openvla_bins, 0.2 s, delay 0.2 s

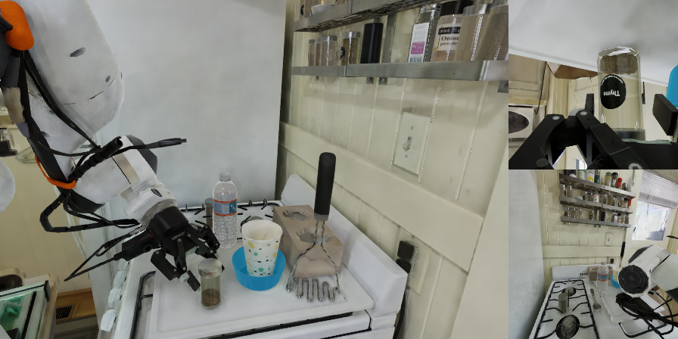R -91 212 583, 66 68 -33, 62 -25 74, 59. Camera 513, 3 -95 -32

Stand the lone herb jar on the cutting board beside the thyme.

135 85 112 127 131 129 173
